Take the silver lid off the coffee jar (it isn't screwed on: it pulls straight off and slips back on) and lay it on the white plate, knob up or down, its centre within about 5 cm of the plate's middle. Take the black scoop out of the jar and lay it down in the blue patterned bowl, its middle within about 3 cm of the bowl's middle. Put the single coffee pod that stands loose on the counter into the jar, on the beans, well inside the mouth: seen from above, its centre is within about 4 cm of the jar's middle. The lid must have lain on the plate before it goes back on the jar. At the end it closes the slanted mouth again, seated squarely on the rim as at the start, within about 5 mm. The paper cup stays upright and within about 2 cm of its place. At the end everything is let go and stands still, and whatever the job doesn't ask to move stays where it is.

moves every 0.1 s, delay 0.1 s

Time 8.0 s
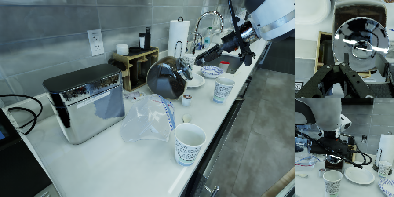C533 R561554410431565532459500409058e667459315

R499500495501500503500
R500500497
R500500498
R500501498
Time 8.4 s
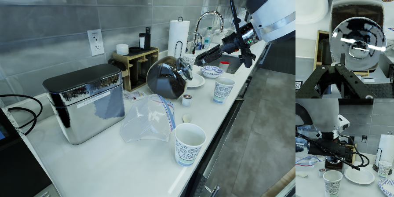C533 R560554409430564532458500409059e669461316

hold
hold
hold
hold
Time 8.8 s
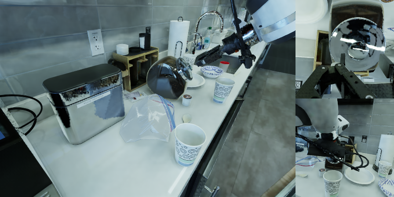C533 R561555409429563532459500409059e670461317

hold
hold
hold
hold
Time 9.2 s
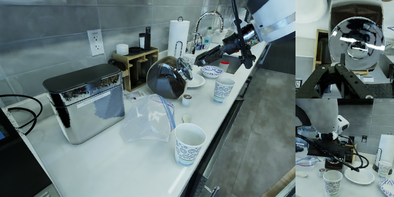C533 R560554408429562532459500409059e671462318

hold
R496503503
R493507505500499500500
R487511508
R483511511
R482510513
